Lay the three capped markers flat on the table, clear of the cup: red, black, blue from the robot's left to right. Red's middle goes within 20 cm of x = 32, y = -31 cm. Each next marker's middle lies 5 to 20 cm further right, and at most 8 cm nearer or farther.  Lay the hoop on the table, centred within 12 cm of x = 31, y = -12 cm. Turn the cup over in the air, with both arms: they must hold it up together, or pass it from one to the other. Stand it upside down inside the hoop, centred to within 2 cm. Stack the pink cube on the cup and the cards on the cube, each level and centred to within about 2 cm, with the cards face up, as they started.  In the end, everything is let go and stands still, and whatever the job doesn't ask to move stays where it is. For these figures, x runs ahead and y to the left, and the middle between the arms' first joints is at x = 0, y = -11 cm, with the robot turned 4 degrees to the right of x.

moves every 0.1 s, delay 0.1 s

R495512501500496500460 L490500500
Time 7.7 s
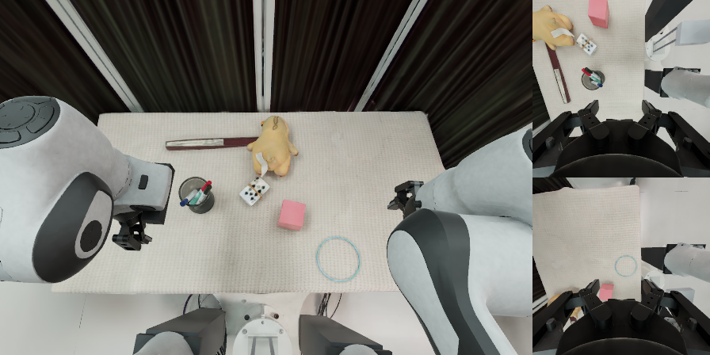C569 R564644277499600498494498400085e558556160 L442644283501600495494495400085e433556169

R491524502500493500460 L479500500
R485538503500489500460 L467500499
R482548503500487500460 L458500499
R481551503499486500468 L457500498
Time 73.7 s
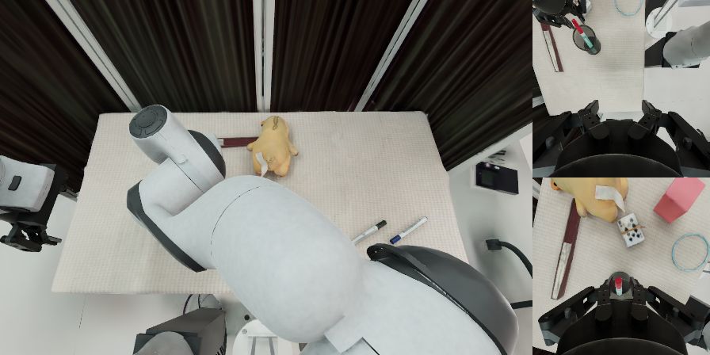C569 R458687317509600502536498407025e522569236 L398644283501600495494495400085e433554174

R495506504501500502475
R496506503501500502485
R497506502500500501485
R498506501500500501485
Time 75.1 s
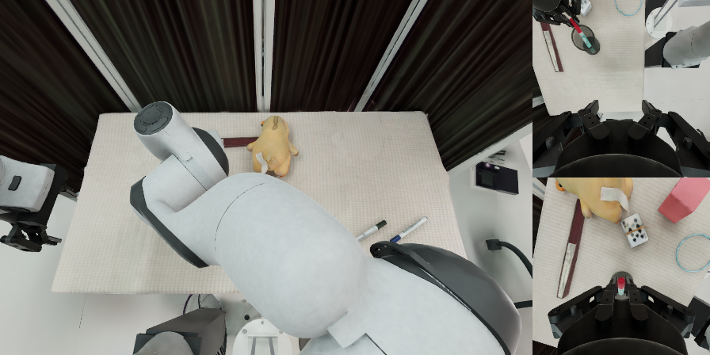C569 R459685320506600503536501407015e524568235 L398644283501600495494495400085e433554174

R524428502
R521426500
R515438497
R511451495
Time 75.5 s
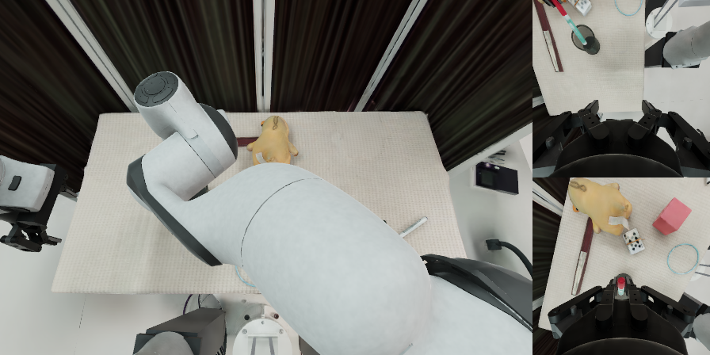C569 R464668323505600504536502407015e529563232 L398644283501600495494495400085e433554174

R508469494
R506481494
R506488494
R505489495
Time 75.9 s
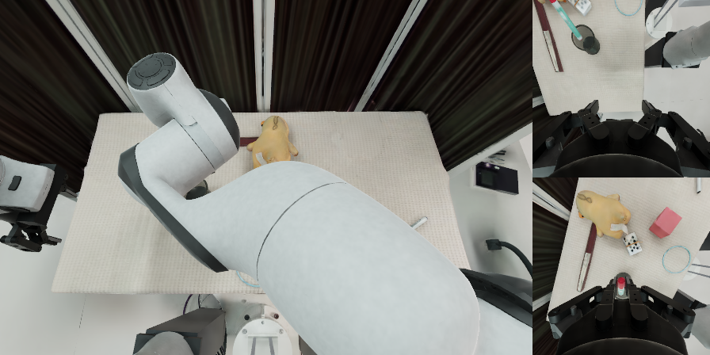C569 R464663323505600504537502407015e531561230 L398644283501600495494495400085e433554174

R505489495
R505489495
R504489496
R503490497
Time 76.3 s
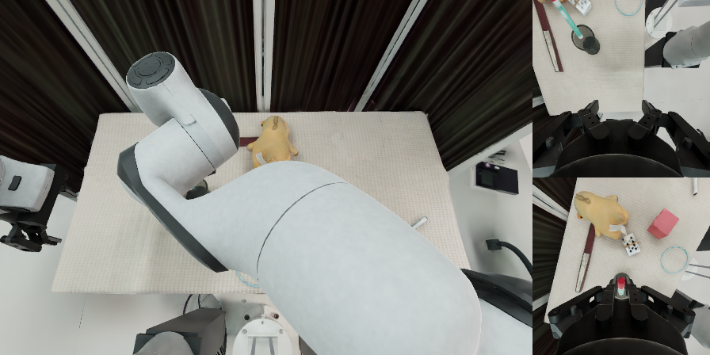C569 R465662322506600502536500407015e531561230 L398644283501600495494495400085e433554174

R502492499
R501496499
hold
R500502500
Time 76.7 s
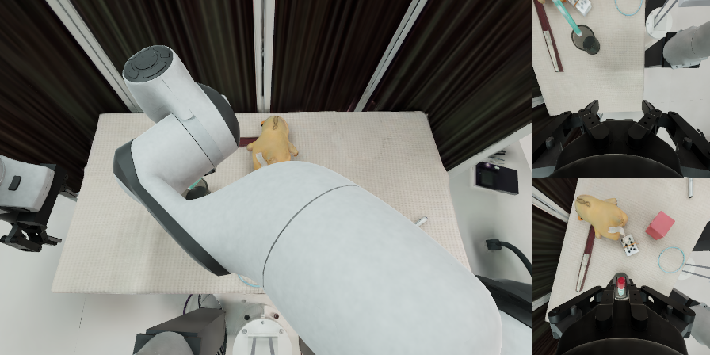C569 R466659321506600502536500407015e532560229 L398644283501600495494495400085e433554174

R500503500
R500503501
R500503501
R501503501
R501503501
R501503501
R501502501
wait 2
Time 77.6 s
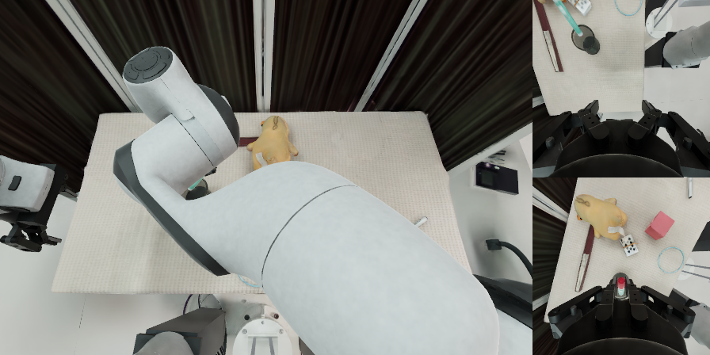C569 R466660321507600502536500407015e532560229 L398644283501600495494495400085e433554174

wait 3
R511503497
R524505494
R537509491500500502490
R547509488499499504490
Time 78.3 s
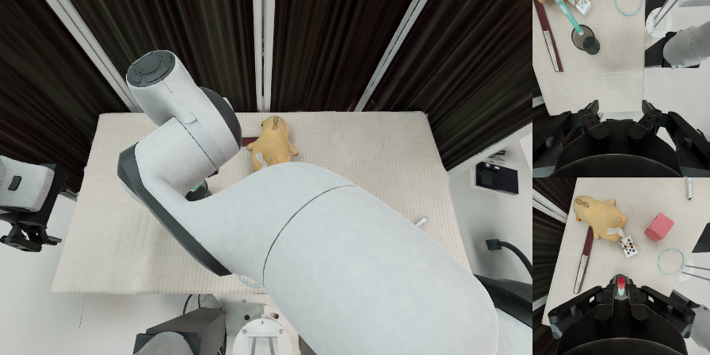C569 R469663321507600502536499407015e534559228 L398644283501600495494495400085e433554174

R550507486498499505490
R550507483497498509490
R548508480495498512490
R547511477494498514490
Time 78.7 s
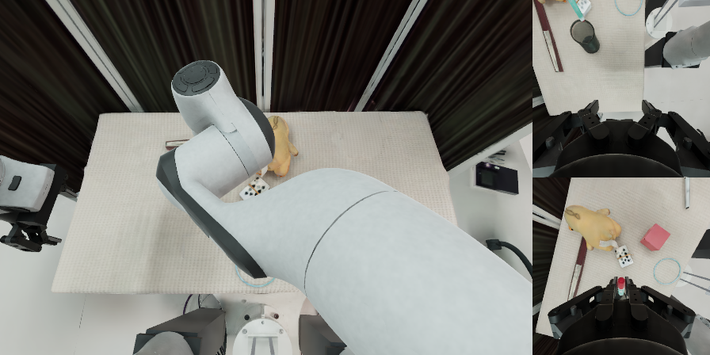C569 R483666319504600500538499408015e539556225 L398644283501600495494495400085e433554174

R535508481496499511490
R534508482496499513490
R533509482495498515490
R537511481493498518490
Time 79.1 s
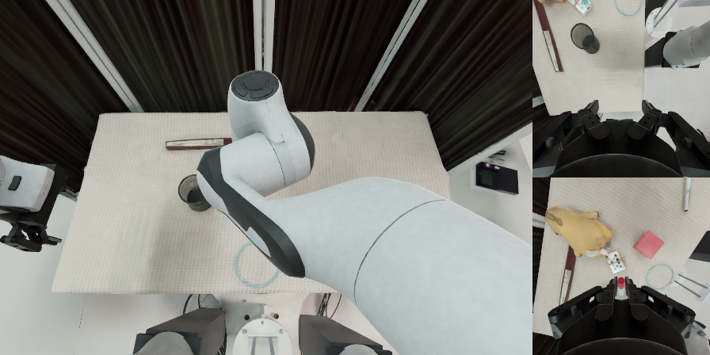C569 R494671315494600494540497408015e545554223 L398644283501600495494495400085e433554174

R531508485495499514490
R533509486495499515490
R532509486495498516490
R535512484494498518490
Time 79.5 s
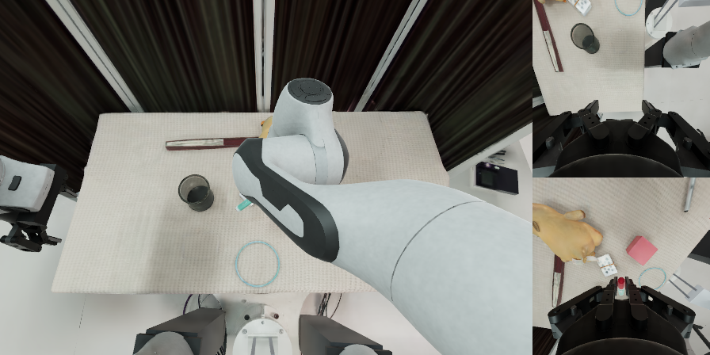C569 R505675311482598487542496410015e549553222 L398644283501600495494495400085e433554174

R528508487496499514490
R530509486495499515490
R529509485494498516490
R533511484493497518490
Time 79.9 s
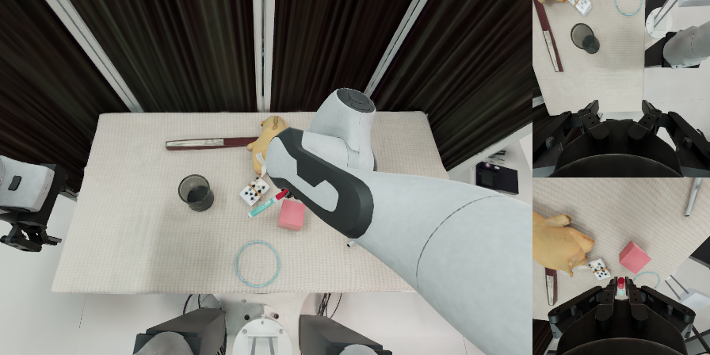C569 R515680308470594482545497411015e552553223 L398644283501600495494495400085e433554174

R527508488494498515490
R528512490494499515490
R528514490494499516490
R530518489493498518490
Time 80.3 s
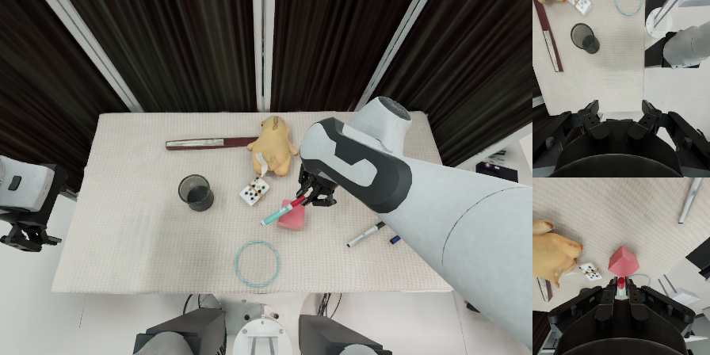C569 R526683304460588476547497412015e555554225 L398644283501600495494495400085e433554174

R524515493494499515490
R526516495494499514490
R526516497495499514490
R529518497495499515490
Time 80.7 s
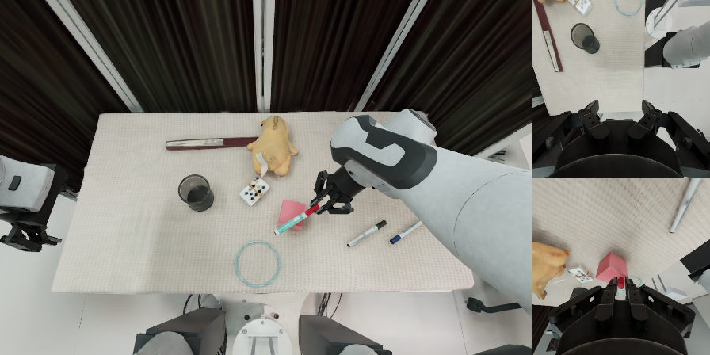C569 R536688299451581469550497413015e557556231 L398644283501600495494495400085e433554174

R523514500496500513490
R525517501497500512490
R526519501497500511490
R530521499498500510490
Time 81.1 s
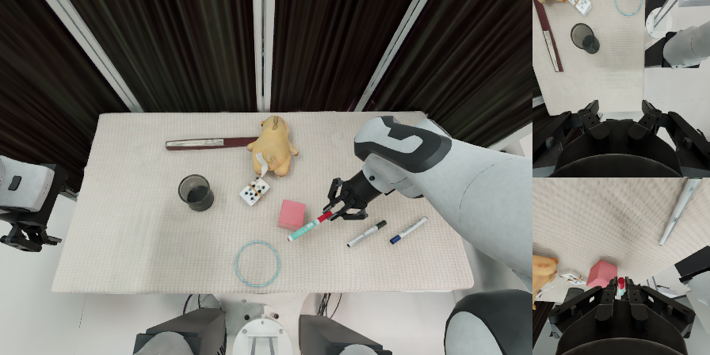C569 R545694296445575464552497414015e560559238 L398644283501600495494495400085e433554174

R523517501498501509490
R524520501499501507490
R521520502500501506490
R520520503501501505490
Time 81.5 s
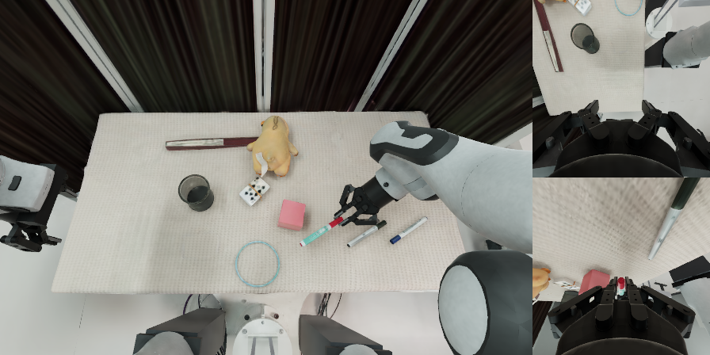C569 R554700294442573463552498415015e562563243 L398644283501600495494495400085e433554174

R515517503501501504490
R512516505501502504490
R509515506501502504490
R507515507501502503490
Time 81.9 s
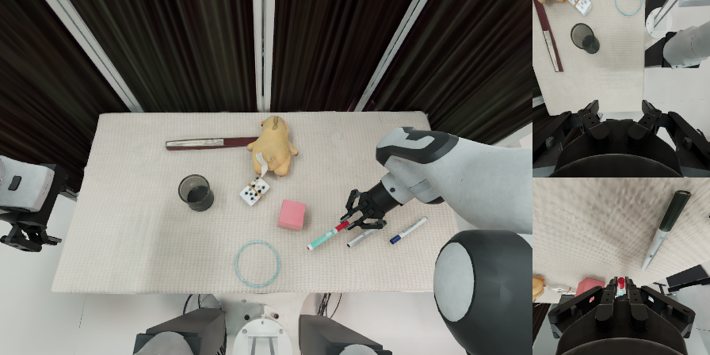C569 R559705292441572462552498415015e564566247 L398644283501600495494495400085e433554174

R505514507501502503490
R504513508502502503490
R502509509502502503490
R501509510503502503490
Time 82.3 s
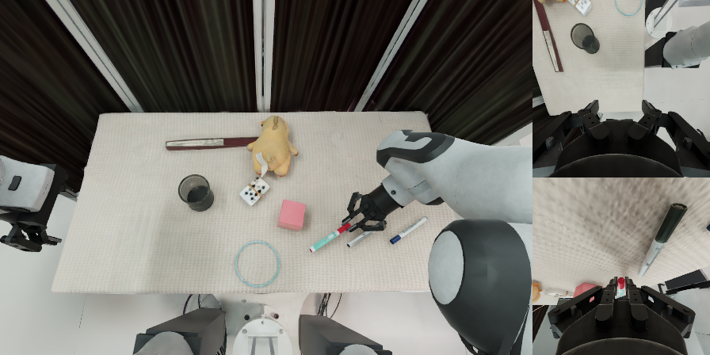C569 R561709291442571461553497415015e564568250 L398644283501600495494495400085e433554174

R500510510503503503490
R499511510503503503490
R499510510502503503490
R499508510502503503490
